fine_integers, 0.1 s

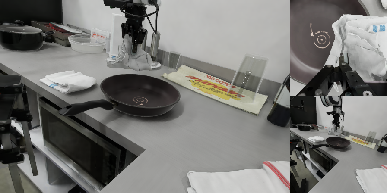R 577 158 184, -2 0 -100, -24 97 0, 42. Camera 302 -526 343, 43 79 -43, 90 -41 14
57704,15806,18439,3734,-30951,24,4198

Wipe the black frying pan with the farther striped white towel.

58419,11981,19347,3675,-31169,21,184
